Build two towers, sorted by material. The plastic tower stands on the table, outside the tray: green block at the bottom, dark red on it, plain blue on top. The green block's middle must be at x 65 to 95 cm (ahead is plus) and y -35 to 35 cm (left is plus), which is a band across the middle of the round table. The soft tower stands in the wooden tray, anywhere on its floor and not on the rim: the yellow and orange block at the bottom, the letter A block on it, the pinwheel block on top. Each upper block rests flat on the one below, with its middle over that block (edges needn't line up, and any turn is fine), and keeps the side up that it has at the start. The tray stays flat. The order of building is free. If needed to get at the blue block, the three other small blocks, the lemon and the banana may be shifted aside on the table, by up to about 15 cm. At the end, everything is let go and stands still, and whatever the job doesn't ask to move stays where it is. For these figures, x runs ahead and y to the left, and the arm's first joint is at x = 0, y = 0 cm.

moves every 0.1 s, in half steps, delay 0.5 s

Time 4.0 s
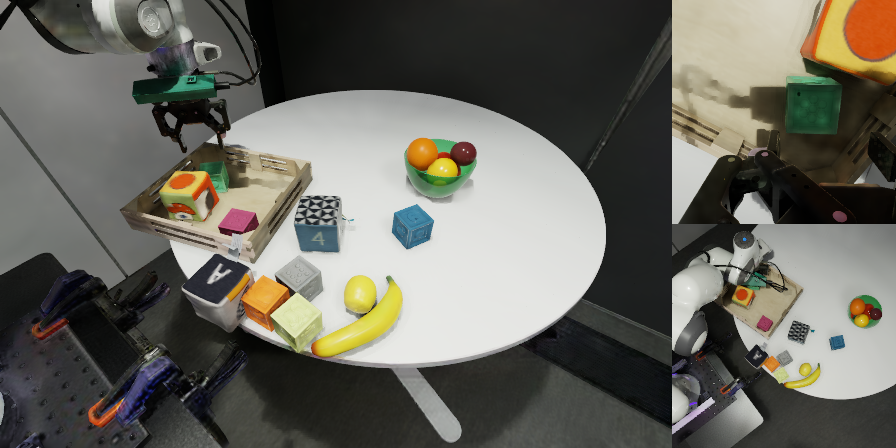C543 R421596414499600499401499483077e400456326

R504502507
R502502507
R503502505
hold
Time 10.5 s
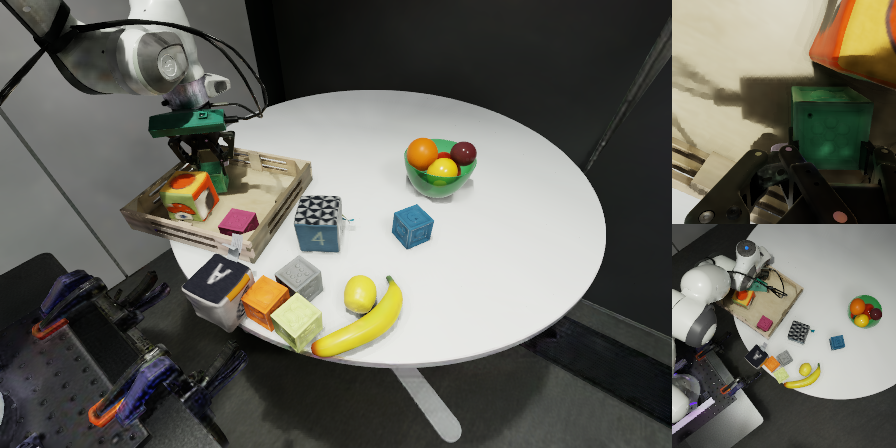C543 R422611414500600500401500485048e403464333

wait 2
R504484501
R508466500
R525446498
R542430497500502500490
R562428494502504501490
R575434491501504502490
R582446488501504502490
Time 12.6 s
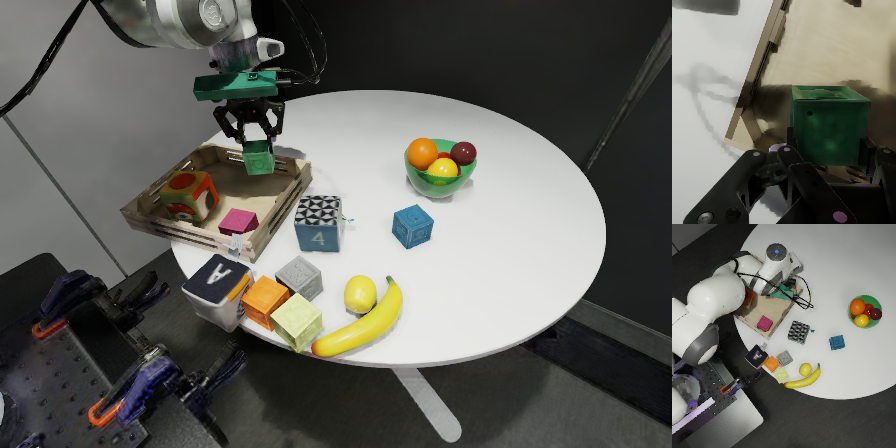C543 R455593408503600498400503498047e410458324

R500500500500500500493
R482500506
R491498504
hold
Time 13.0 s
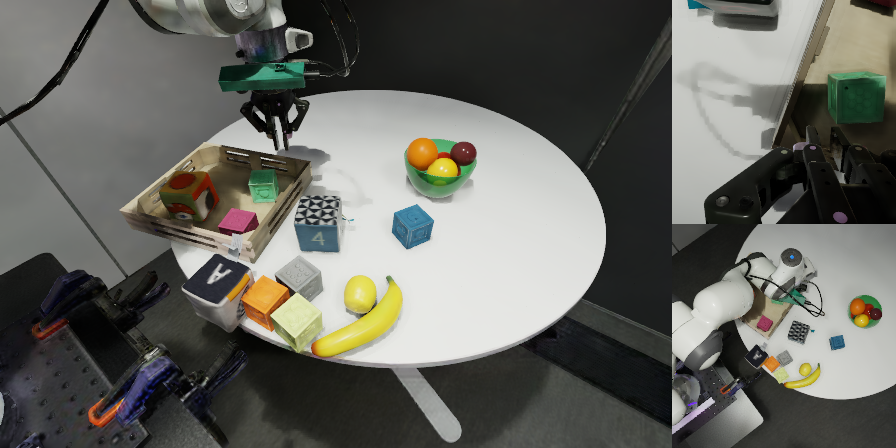C543 R468589405502600498400502504012e413459322

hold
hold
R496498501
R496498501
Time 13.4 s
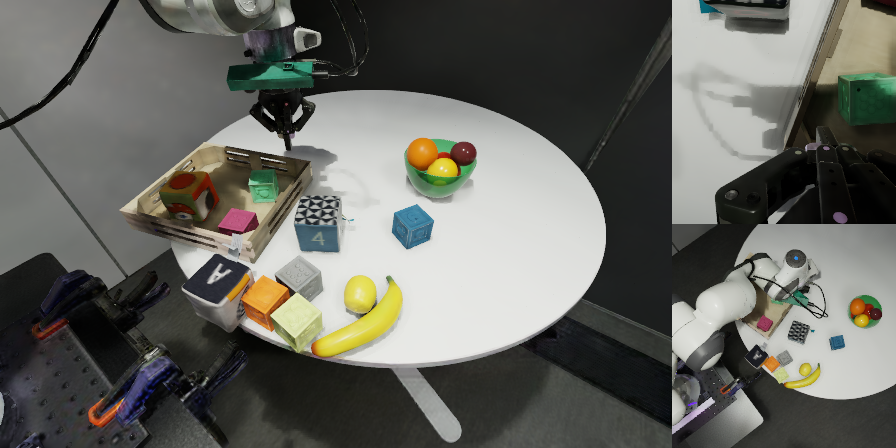C543 R470589405503600498400503504000e414459323

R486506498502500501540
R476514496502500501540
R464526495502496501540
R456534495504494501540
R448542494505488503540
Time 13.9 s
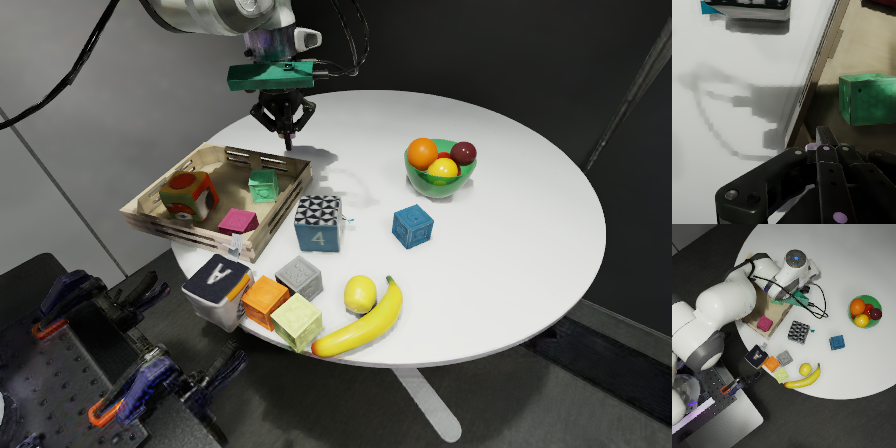C543 R471589405503600498400503505000e414459323

R446544494507486504540
R455538496507486504537
R464534497508488502528
R471528499506490502519
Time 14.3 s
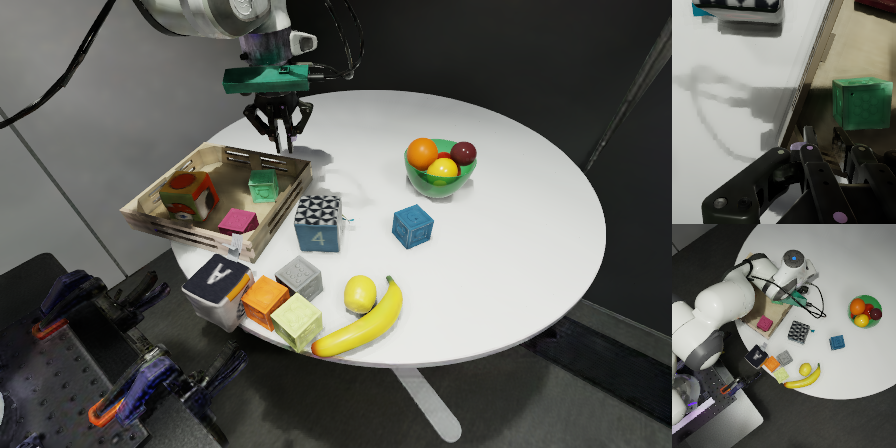C543 R468591404502600497400502503026e413459323

R475526502506492502509
R479524503506492502500
R482520506506492502500
R488522505506494502500
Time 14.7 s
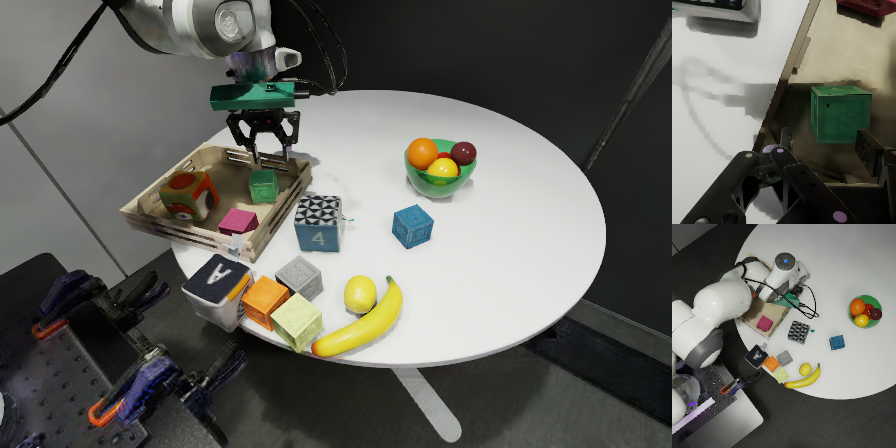C543 R460597402501600497400501499063e412459323

R490522506506496500500
R492526508506496500500
R492528508504496499500
R496524509
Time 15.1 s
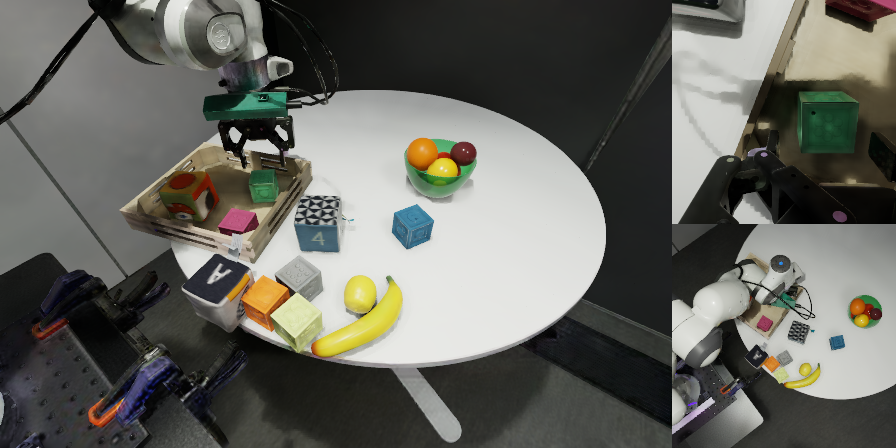C543 R456600401500600498400500496078e412459323

R499520512
R503516511
R505516512
R505516512
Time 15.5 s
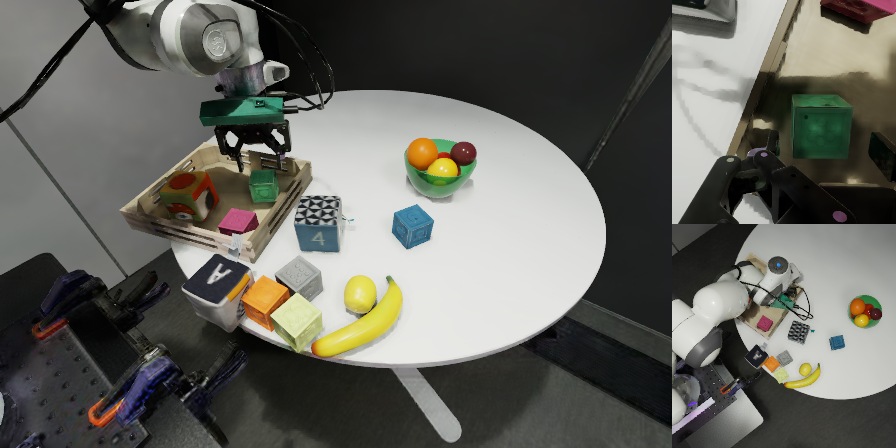C543 R454601401500600498400500495078e412459324

R505516512
R506514510
R504510507
R503504505
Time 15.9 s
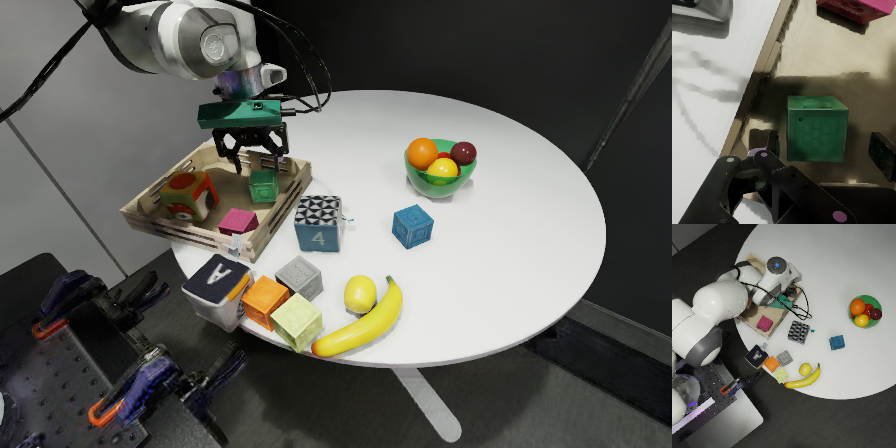C543 R453602400500600498400500494078e412459324

R503500505
R503498505
R503496505
R503498503
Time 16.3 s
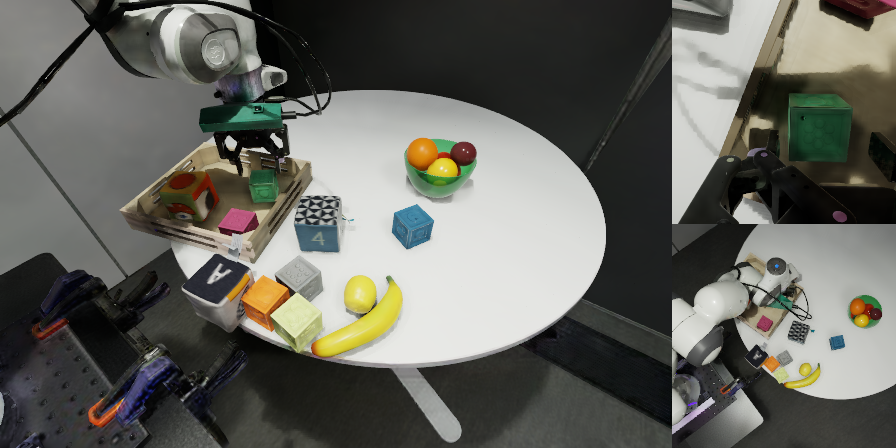C543 R453604401500600500400500494078e412460325

hold
hold
hold
hold
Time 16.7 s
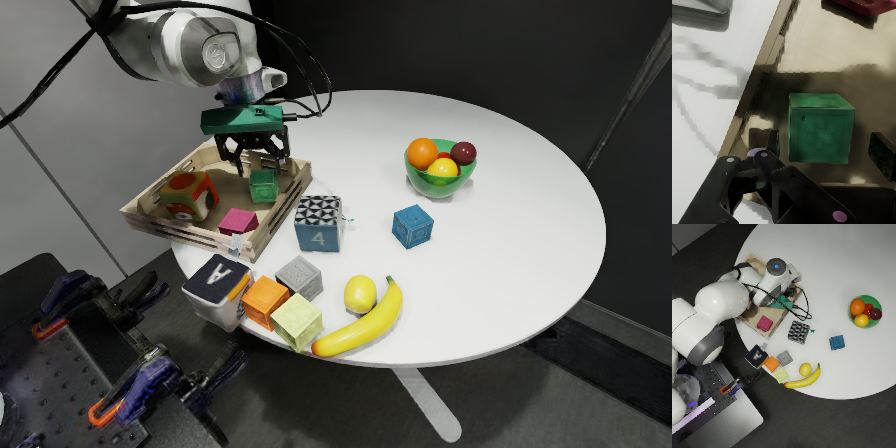C543 R454604402501600500400501493078e412461325

R500506500
R502512501499498502500
R502514501
R499516502
R499518504
R497516503
R497518505
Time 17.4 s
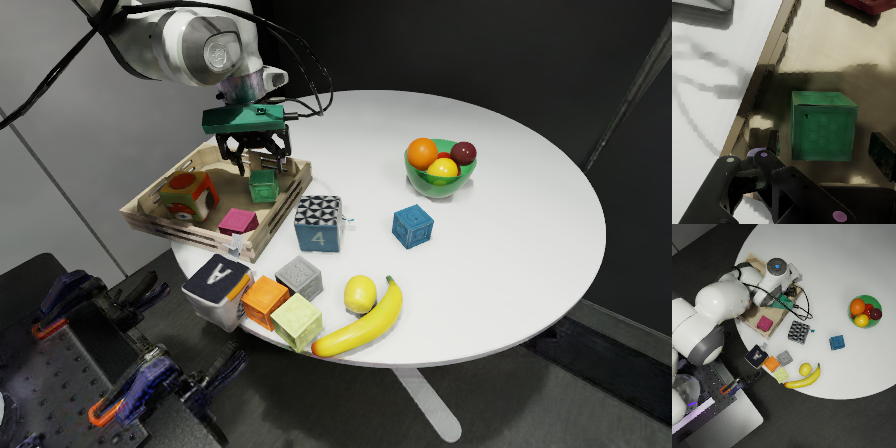C543 R454604402501600500400501493078e412461325

R498518506
R498516506
R497516503
R496516501
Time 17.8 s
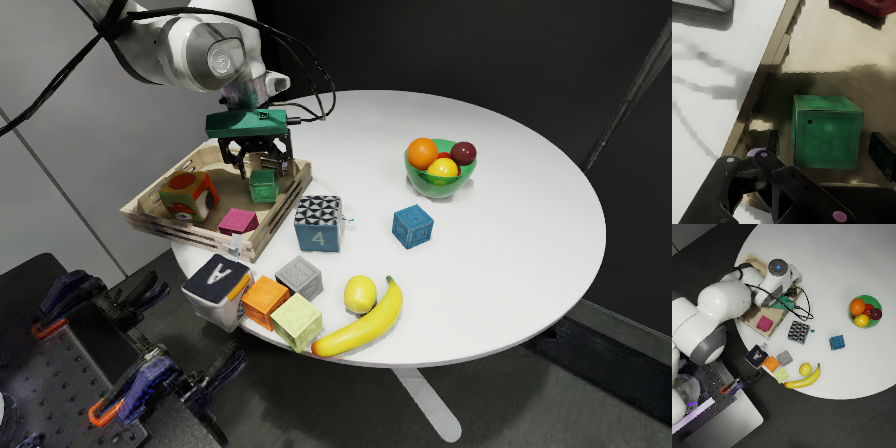C543 R455607401500600499400500493078e413462326

R494516498
R494512498
R496506499
R496502501
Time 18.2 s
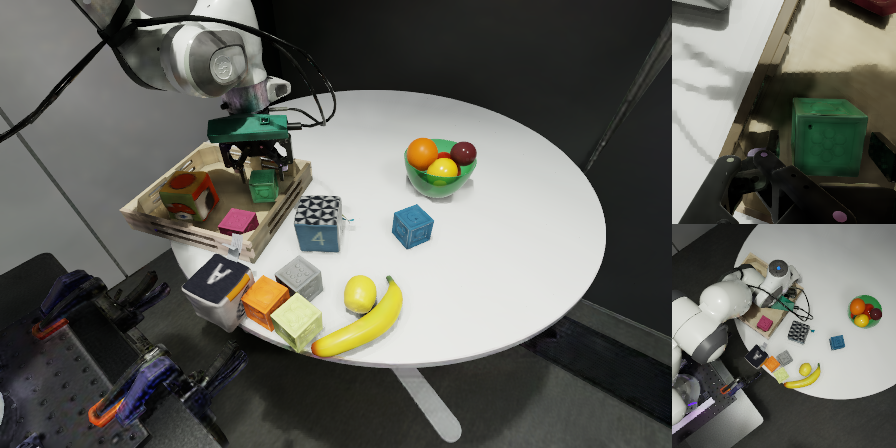C543 R454609401500600499400500493078e414463327

hold
hold
hold
R496500499
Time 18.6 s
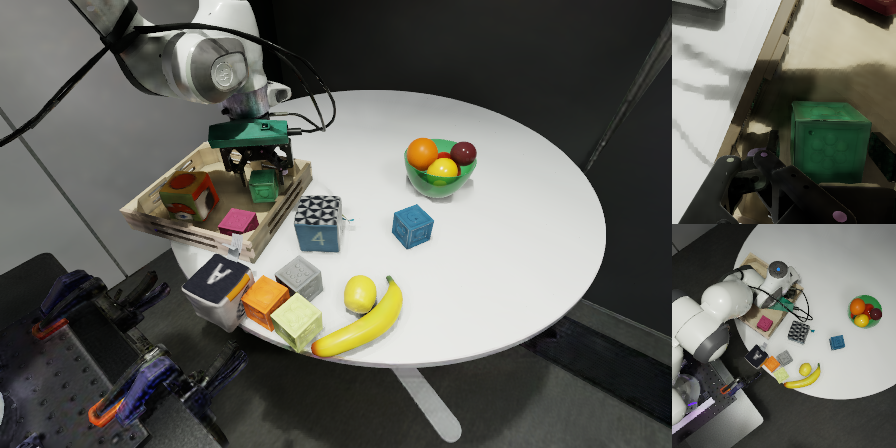C543 R454611401500600499400500492078e414465328

R497500497
R497500495
R497500495
R497500495
R497498497
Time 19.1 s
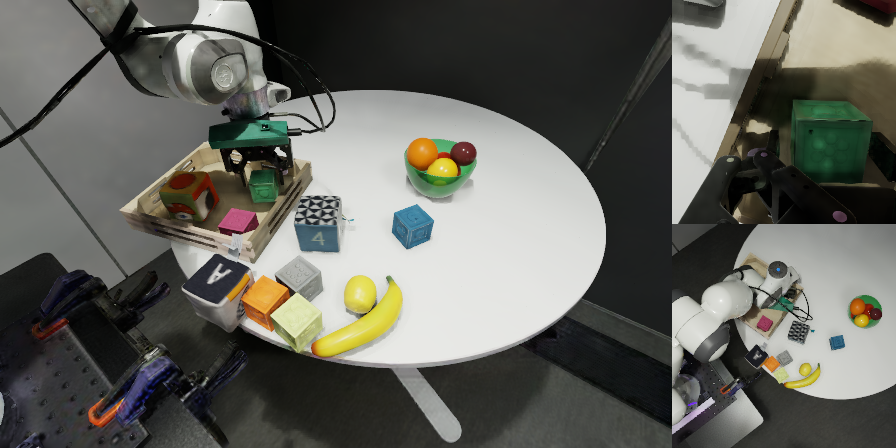C543 R454611402500600500400500492078e415465328

hold
hold
hold
hold
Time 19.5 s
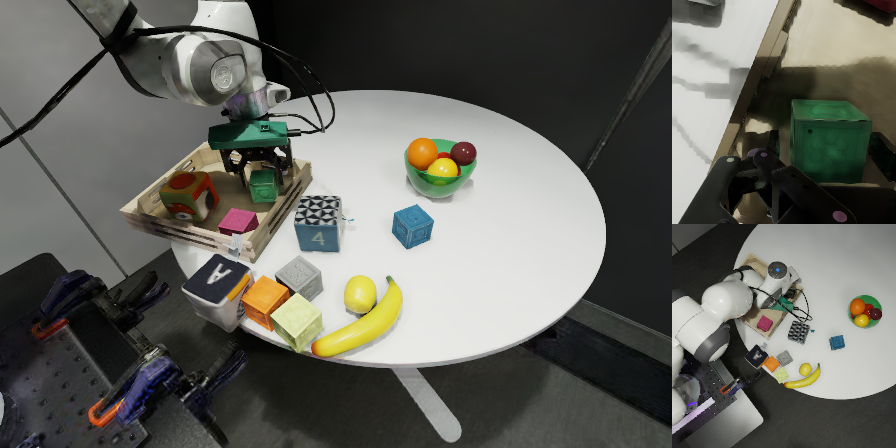C543 R454612401500600500400500492078e415465328

R501496498
hold
hold
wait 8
R500500500500500500460
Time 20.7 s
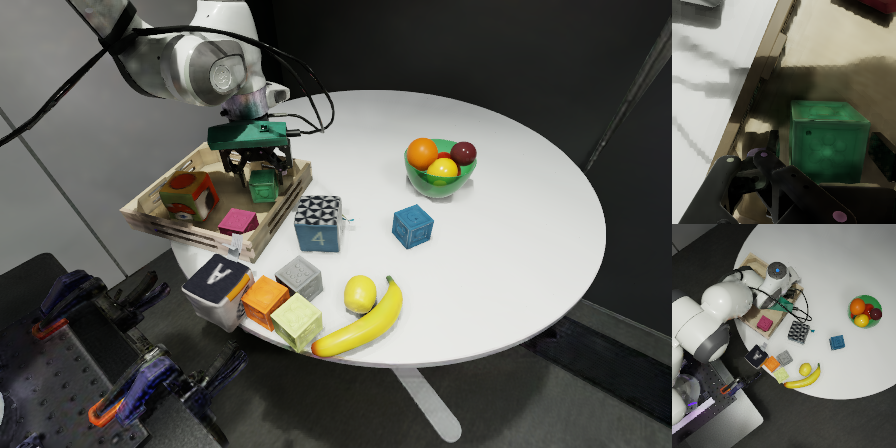C543 R454611401500600500400500492078e415464328

R500500500500500500460
R500500500500500500460
R500500500500500500460
R500500500500500500460
R500502500500500500460
R500502500500500500460
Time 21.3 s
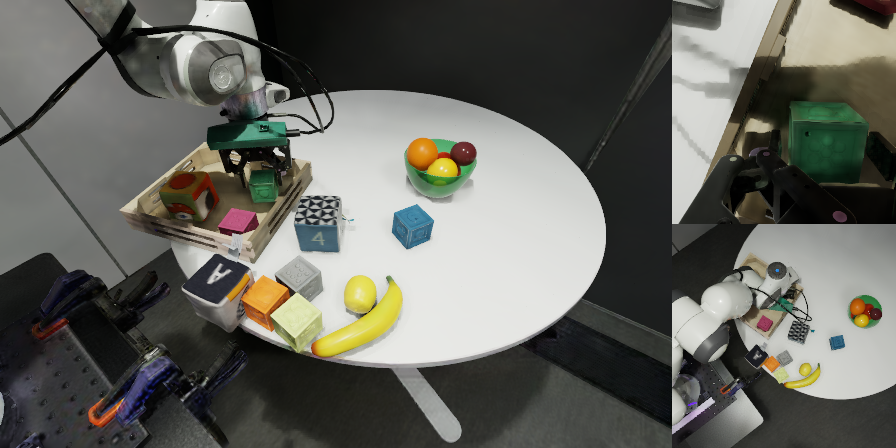C543 R454611401500600500400500492070e414464328

R499502502500500500460
hold
hold
hold
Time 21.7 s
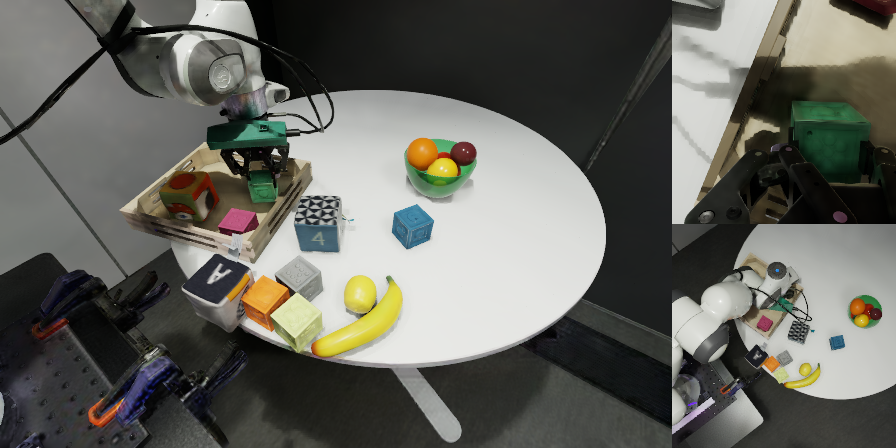C543 R454611401500600500400500492048e414464328

hold
R501482502
R502464501
R508438500
R513414499
R523402492498502501490
R532400490498504501490
R551416489498508501490
R567434489497510503490
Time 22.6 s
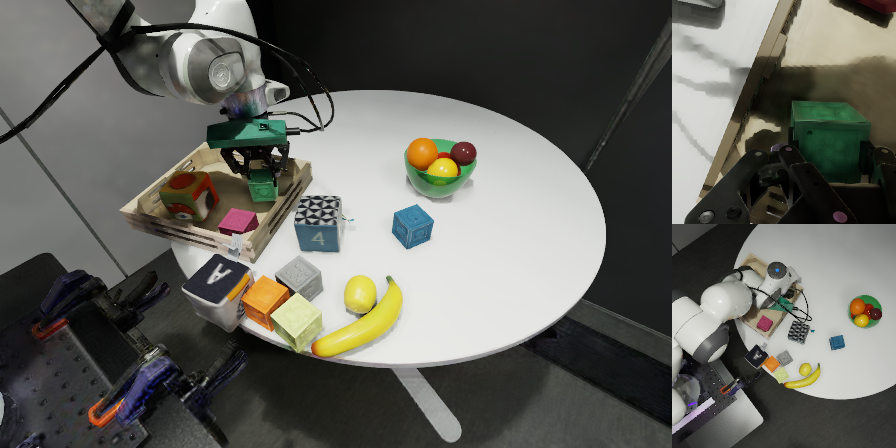C543 R454610402500600501400500493048e414463327

R583458491497512503490
R594476496497514503490
R599490499497516503490
R600502506497516503490
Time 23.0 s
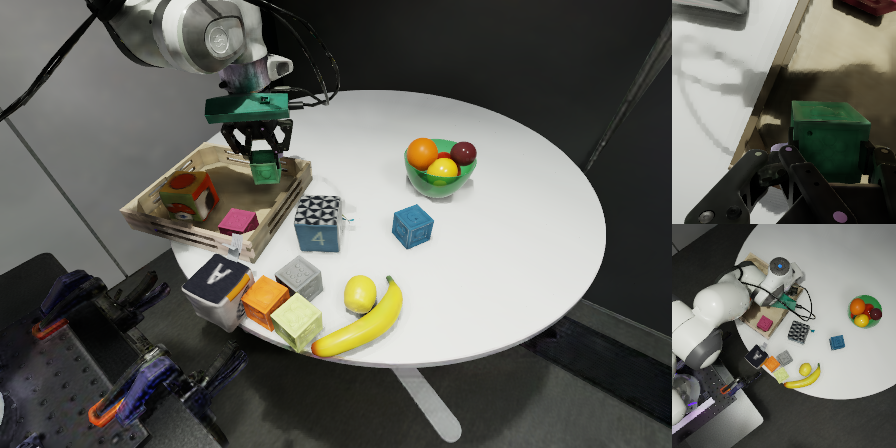C543 R458598402501600502400501495048e412458322

R601516510495516503490
R602526513495516503490
R599540516496514501490
R595550515498514501490
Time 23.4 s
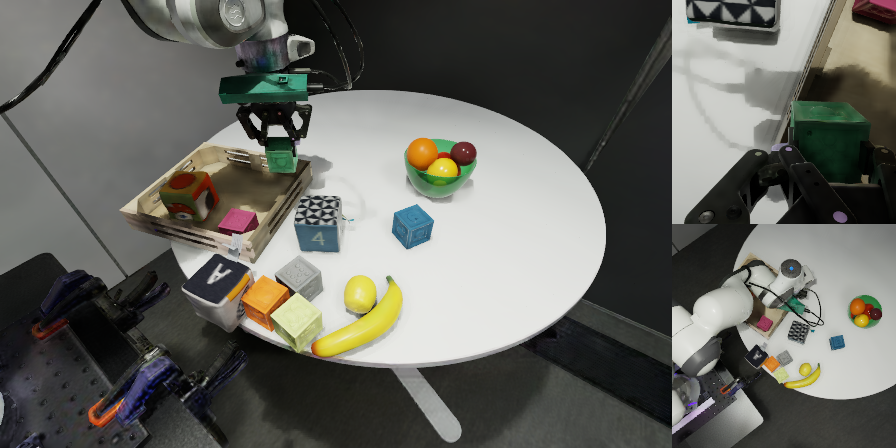C543 R469590400501600502400501503048e414456319

R583568516498512501490
R569574514497510503490
R552564516497506503490
R537560518
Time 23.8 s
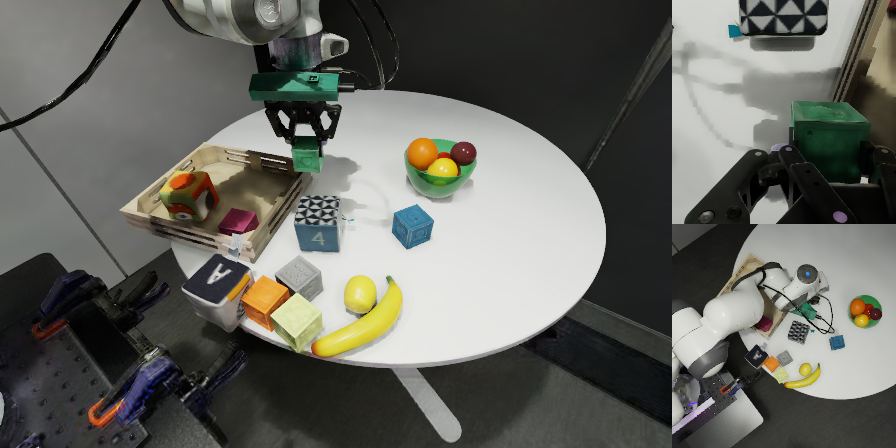C543 R482590398501600502401500512048e419460320

R528552518
R522548518
R521536516
R519534515
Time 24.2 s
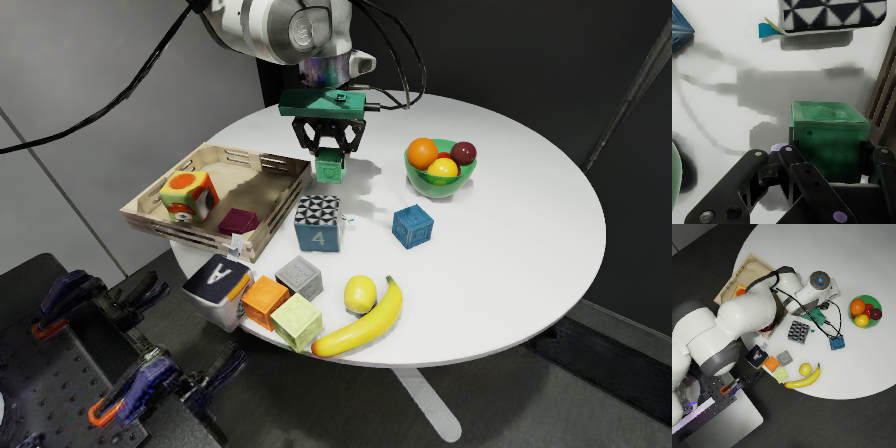C543 R493598398500600502402500518048e425467323

R517530515
R517530515
R515532514
R515526514
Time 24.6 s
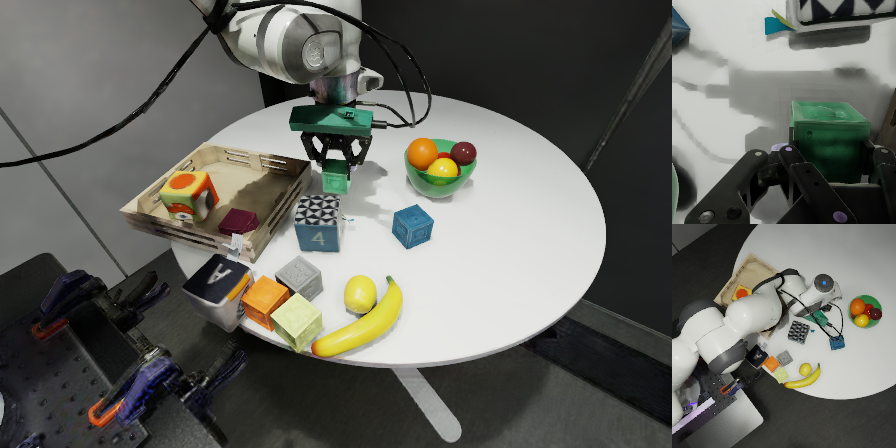C543 R495604398499600501402499520048e428473326

R515528512
R515528512
R515524512
R513520514
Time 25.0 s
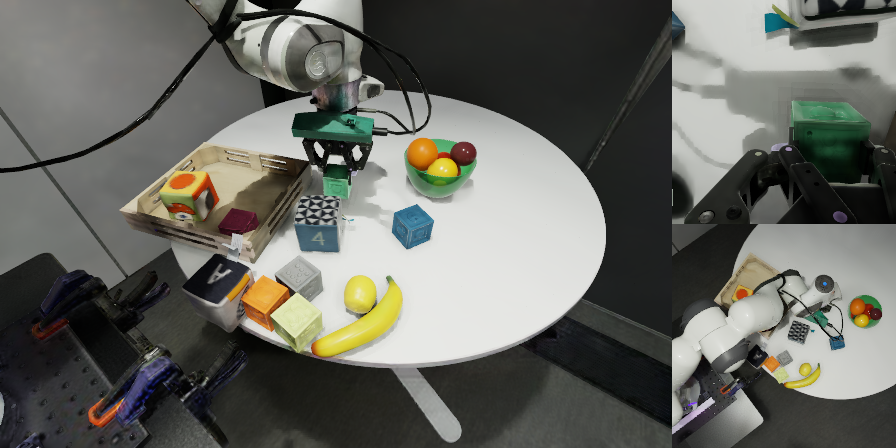C543 R495608399499600500402499520048e429475327

R513516514
R513512514
R513510514
R513510514
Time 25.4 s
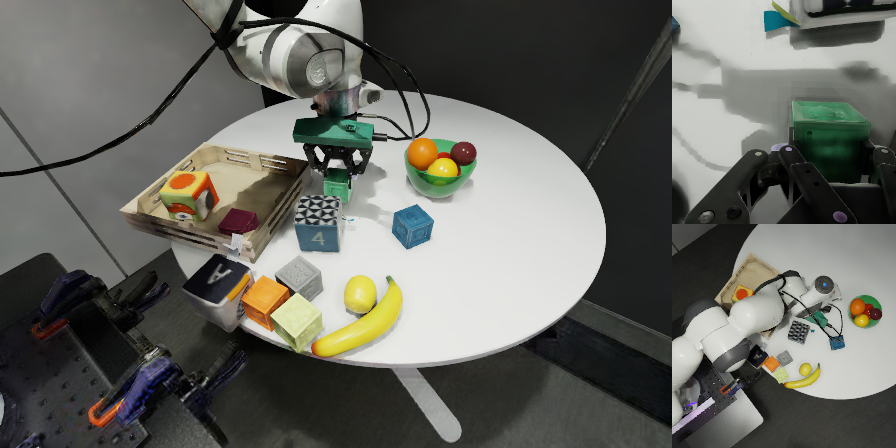C543 R496610399499600500402499520048e430476328

R511510511
R509510506
R505506503
hold
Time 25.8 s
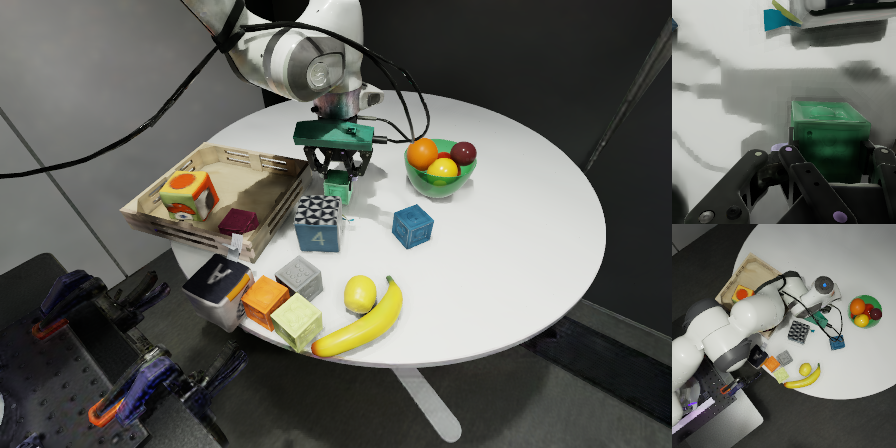C543 R496611399499600500402499520048e430477328

hold
hold
R499500496
R499498496
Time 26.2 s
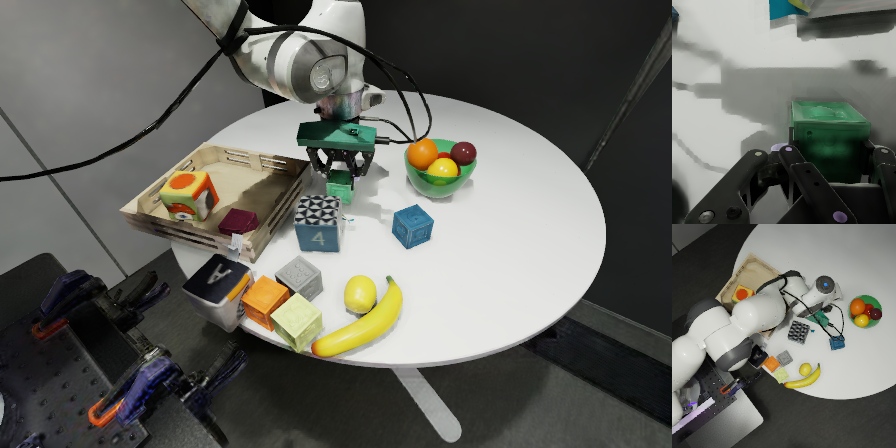C543 R497612400499600501402499519048e431479329

R499498496
R499498496
R499498496
R497498495
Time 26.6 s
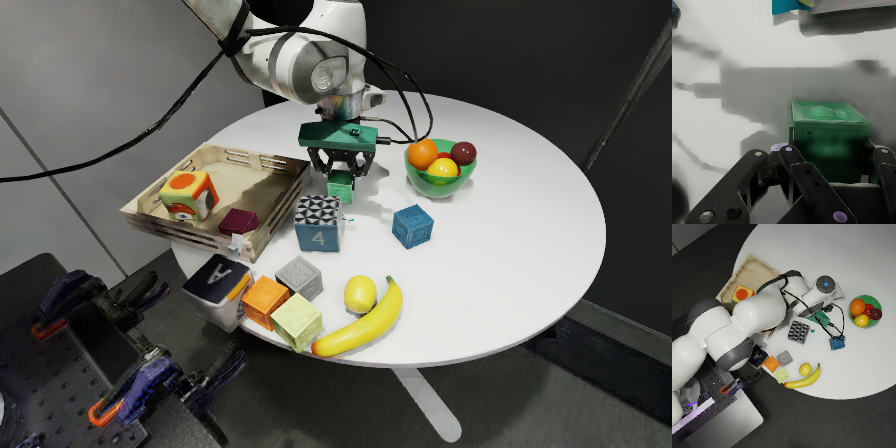C543 R498612401499600501402499519048e431480329

R497498497
R494498498
R494500498
R494498498
R494500498
R494500498
R494500498
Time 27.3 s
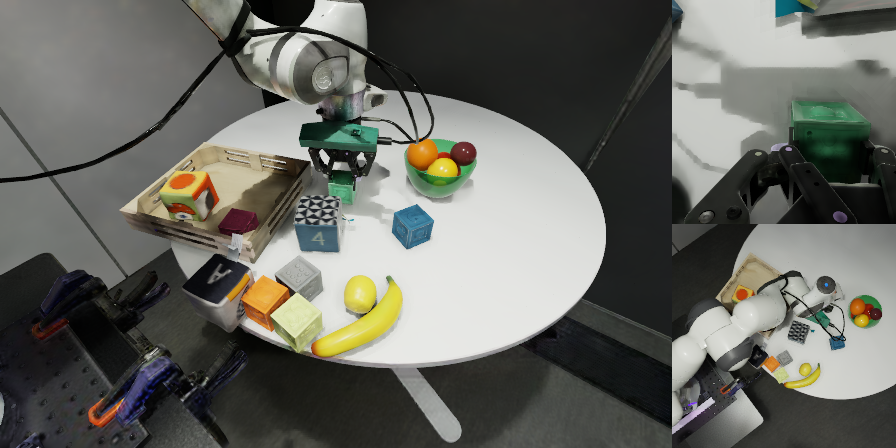C543 R498612400500600501402499519048e431480329

R494498498
R494498498498500499524
R494498498498500499524
R494498498498500499524
R496498499498500499517
R501498498500500500508
R503496497
R505496495
R505496497
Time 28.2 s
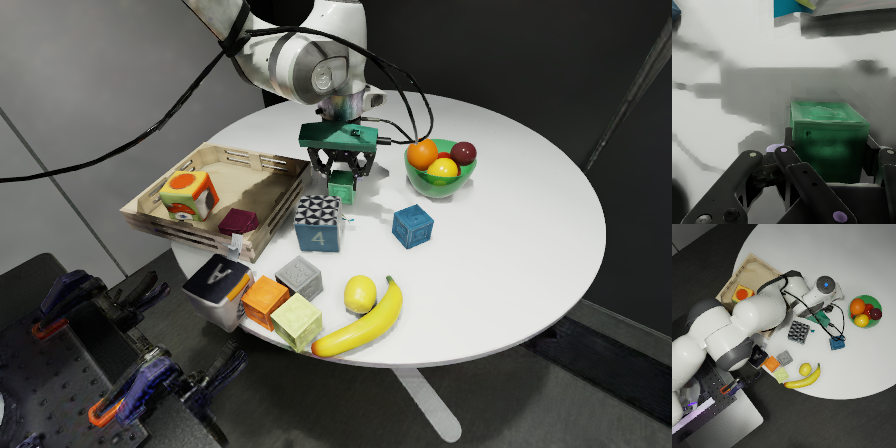C543 R497613400499600501402499519059e431480329

R505496497
R502496499
hold
hold
R499488498
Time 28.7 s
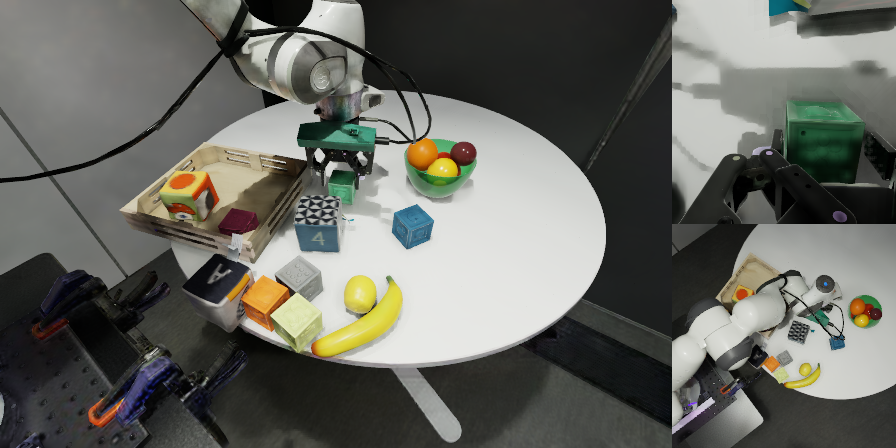C543 R497613401499600500402499518072e431480329

R499476498
R498460499
R498448499
R489436493
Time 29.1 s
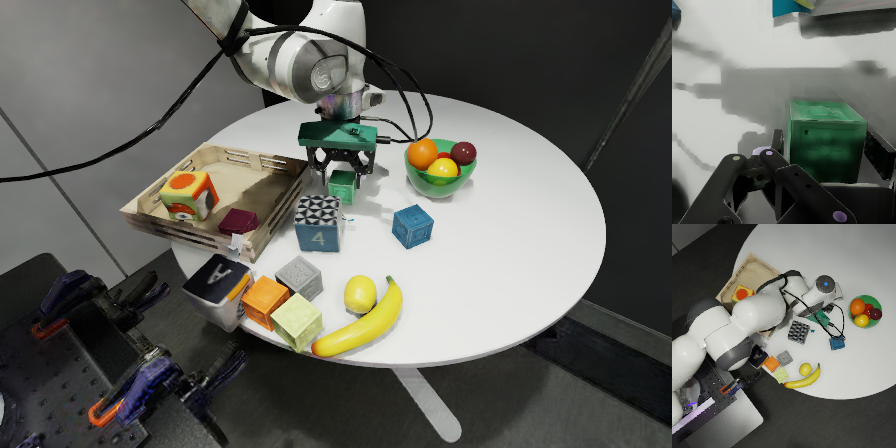C543 R497612400500600500402499519072e431479329

R481428487
R463432476498500499491
R447436465498502499491
R433448457498502499493
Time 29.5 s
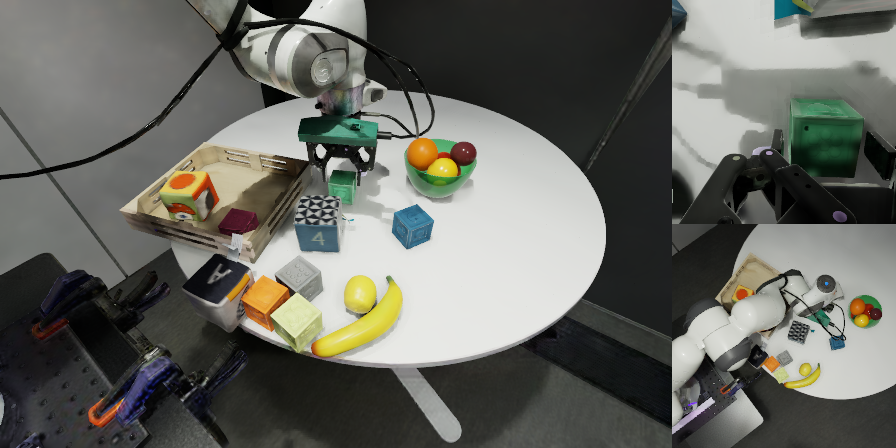C543 R498609400499600501402499519072e430477328

R421458454499504498500
R418468451
R417474453501506496500
R422480452502506494500
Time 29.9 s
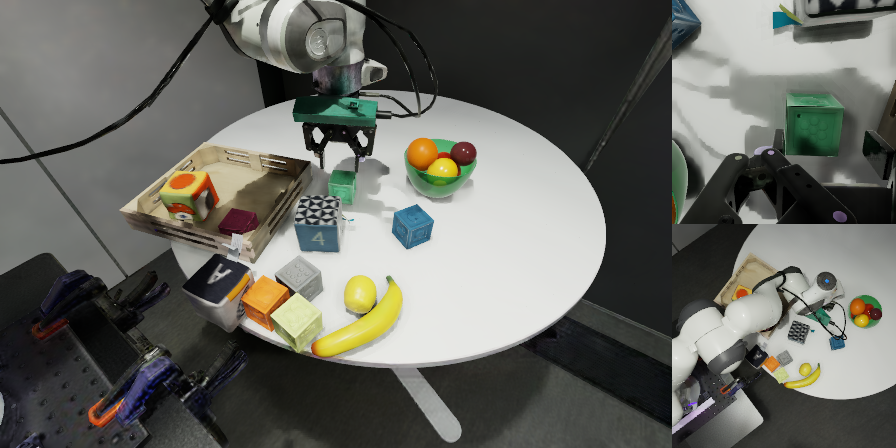C543 R496599399499600501402499519066e427471325

R424486453503508495500
R425490453503508495500
R427494454504508493500
R427496456504508493500
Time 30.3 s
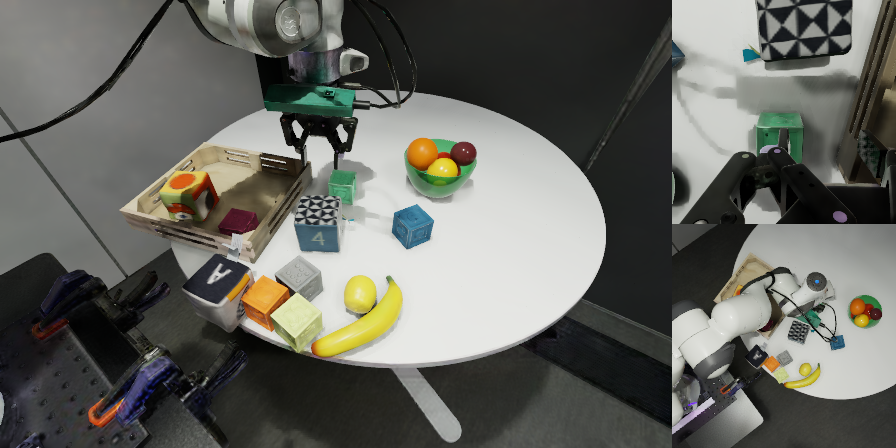C543 R485593392497600499402498520062e421461320

R428500458504506493500
R428504460504506493500
R432506461504506493500
R437512465504506493500
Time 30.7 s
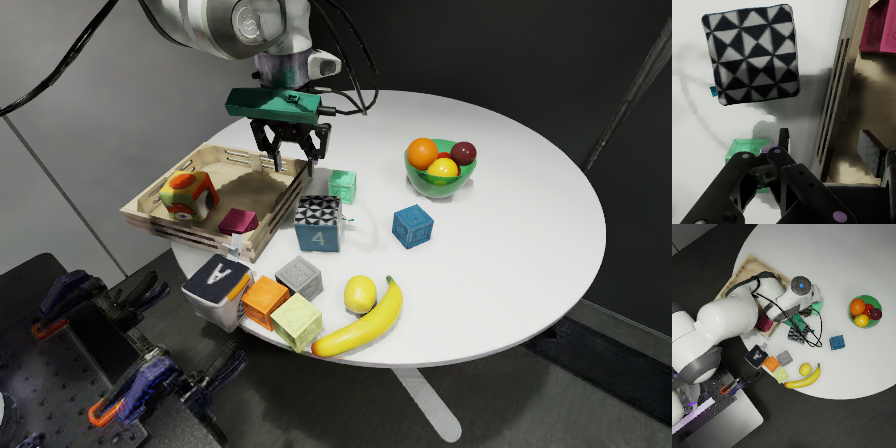C543 R473592385497600499403497523062e415454315

R446514471504506493500
R460512481504504493500
R472514490504504493500
R482514497505502495500
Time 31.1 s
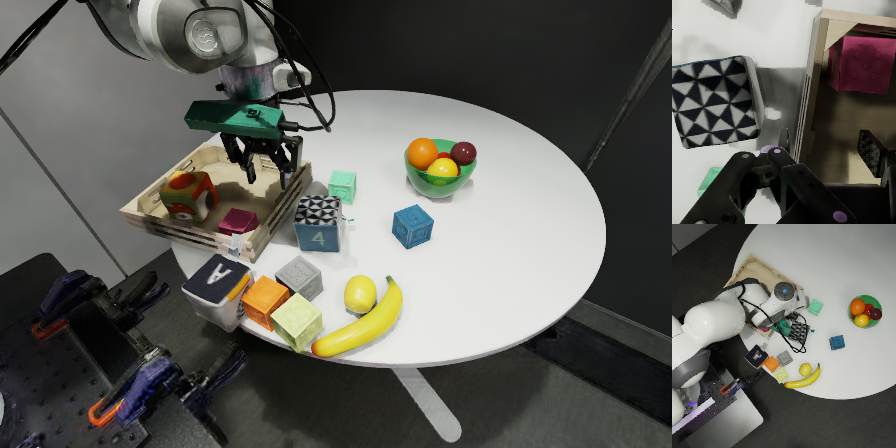C543 R462594377497600499403497525062e409449310

R489514503505502495500
R492512506505502495500
R497510512505502495500
R500510516505502495500
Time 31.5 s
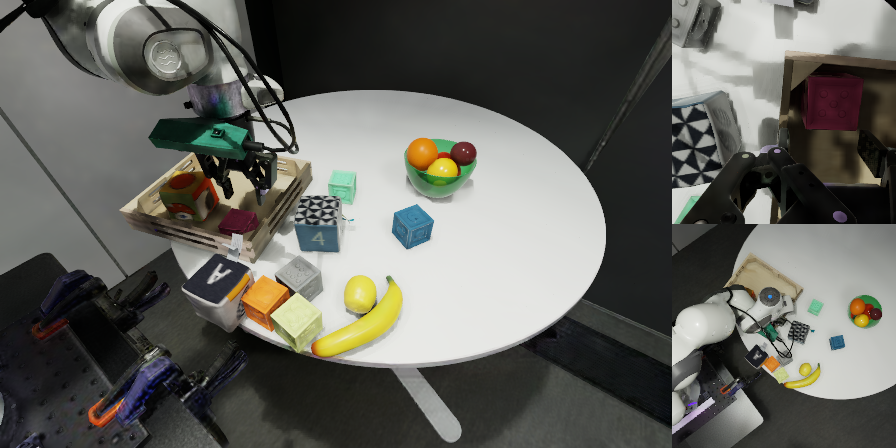C543 R452597371497600498404498527062e406447308

R503512519505502495500
R505516522505502495500
R506520522505502495500
R506518524505502495500
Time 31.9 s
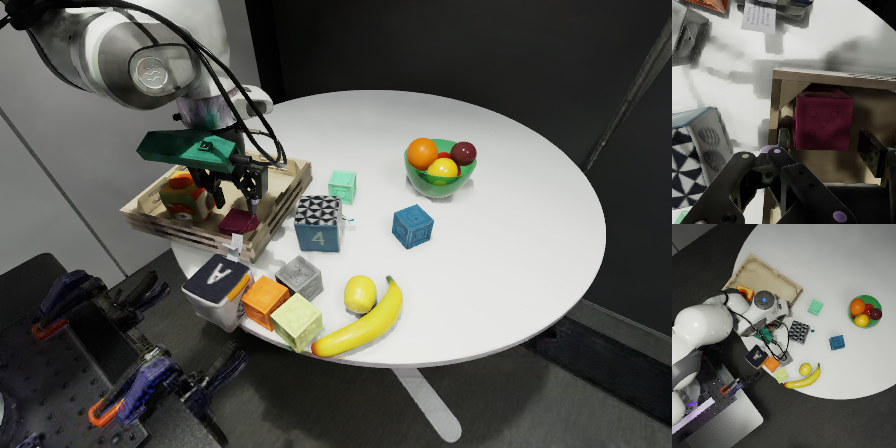C543 R449600367497600498404498527062e406447308

R508516525505502495500
R510512525505502495500
R510508525505502495500
R512508526503502495500
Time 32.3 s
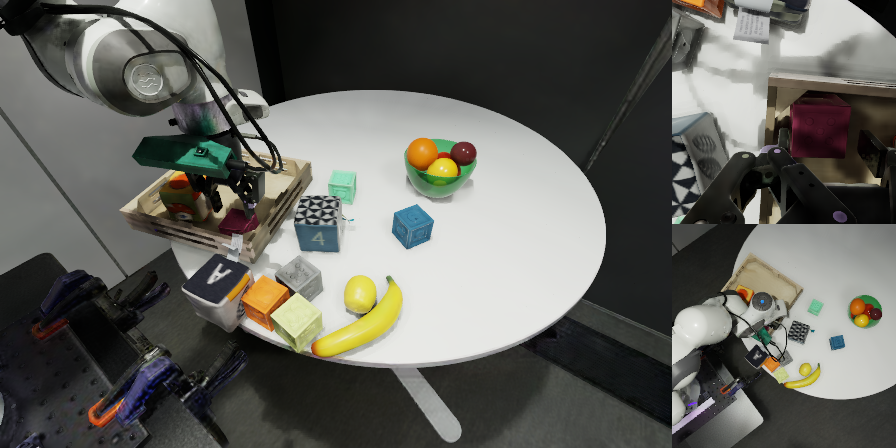C543 R448601366498600498404498527062e406447308

R512506526503502495500
R510506523
R510506517
R511504511
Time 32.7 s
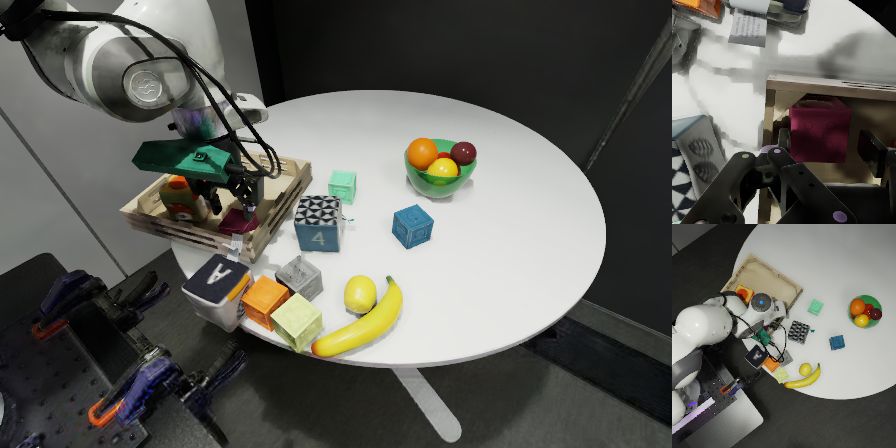C543 R447602366498600499404498527062e406447309

R511502507
R508502502
hold
hold
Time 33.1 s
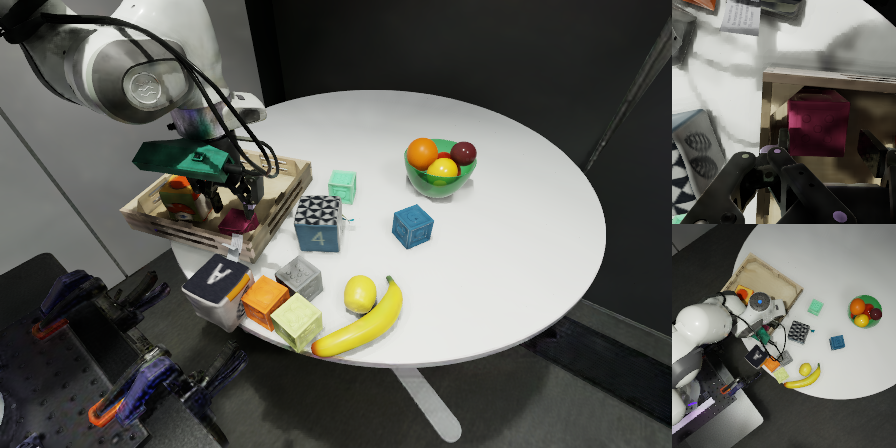C543 R447603368499600500404499528062e406448310

hold
hold
hold
hold
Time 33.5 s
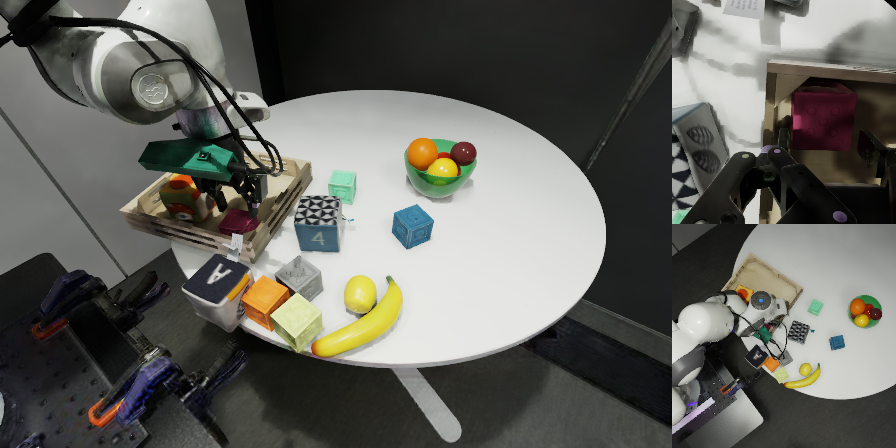C543 R449603370500600500404500528062e407449311

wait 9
R498502499
R497508503
R497510503
R497516503
R497522503
R499522504
R500524506
R502526509
R503524511
R505526514
R505526514
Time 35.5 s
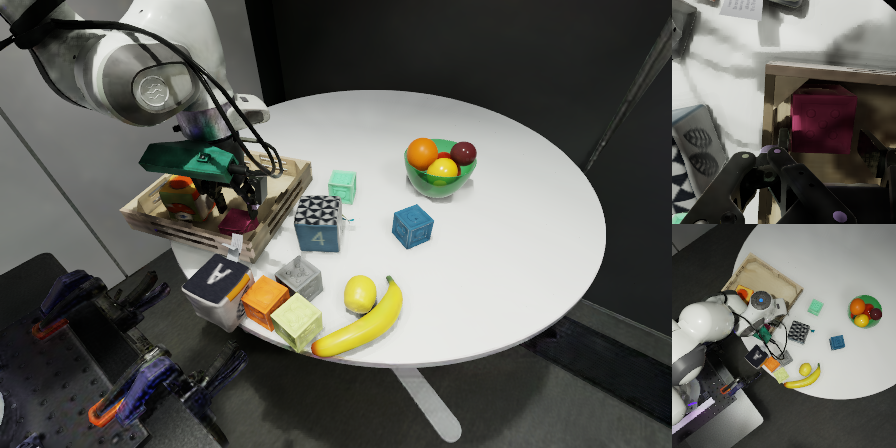C543 R448604369500600500404500528062e407449312

R504524516
R503524513
R501524511
R501524511
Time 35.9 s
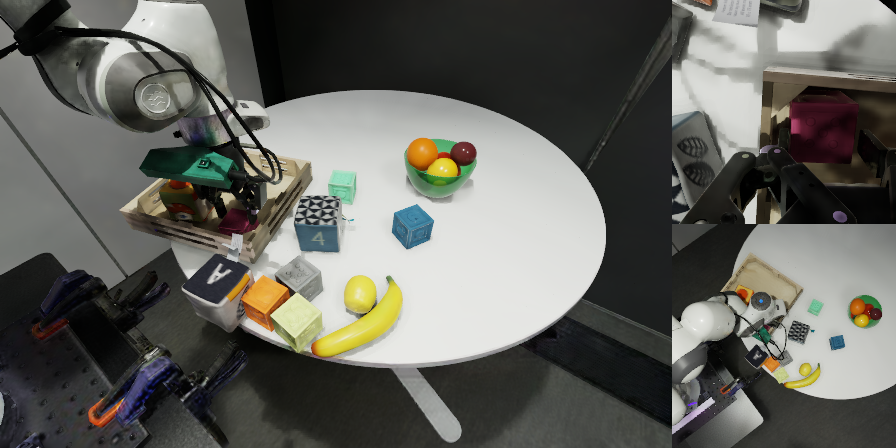C543 R448606368500600499404500528062e408450313

R501520511
R501516513
R503512513
R503510513
